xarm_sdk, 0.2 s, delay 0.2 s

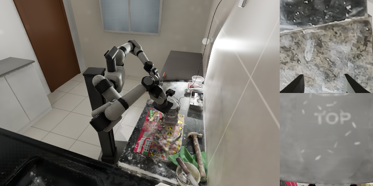R 387 -211 212, 19 36 -92, 84 -54 -4, 16. L 338 141 105, 0 0 -100, -92 40 0, 35. Base. Camera 311 -889 803, -8 82 -56, 99 10 0
right.set_servo_cartesian([387.3, -211.4, 212.3, -177.6, -23.6, 56.2])
right.set_gripper_position(151)
left.set_servo_cartesian([337.8, 141.0, 105.0, -179.8, 0.0, -113.6])
left.set_gripper_position(328)
base.move(0.0, 0.0, 0.0)

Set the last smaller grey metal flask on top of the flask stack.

right.set_servo_cartesian([415.6, -135.1, 205.2, -176.6, -22.6, 62.8])
right.set_gripper_position(0)
left.set_gripper_position(337)
